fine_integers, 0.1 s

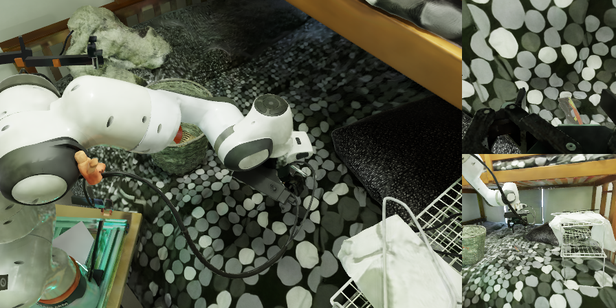R 283 -532 267, 5 -13 -99, 51 85 -8, 87. Camera -289 -461 1134, 62 6 -78, 9 -100 0
28328,-53233,26740,8114,29445,-1641,8742

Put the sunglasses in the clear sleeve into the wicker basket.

32536,-55045,24613,6104,29703,-1195,8742
